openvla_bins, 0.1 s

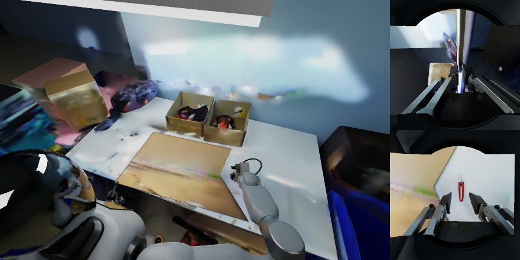R 264 295 1108, 2 16 99, 100 2 -2, 44. L -519 357 1139, 2 -74 67, 0 67 74, 12. Camera 1091, 0 -67 -74

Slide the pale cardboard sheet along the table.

126 128 123 128 128 128 113 128 128 128 128 128 128 0
